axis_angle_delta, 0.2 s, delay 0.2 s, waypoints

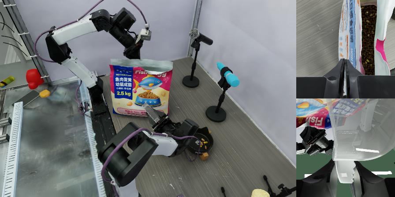R 202 -31 204, -22 97 -14, -89 -26 -38, 26. L 238 229 292, 62 -30 -72, -45 -89 -1, 0. Camera 8 -529 843, 24 65 -72, 94 -34 0

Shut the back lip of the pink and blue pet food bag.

right position: 0.2 -0.1 0.2; rotation: 0.38 0.72 0.58 0.8; gripper: 0.0
left position: -1.1 -1.9 -0.2; rotation: -0.33 0.22 0.92 5.1
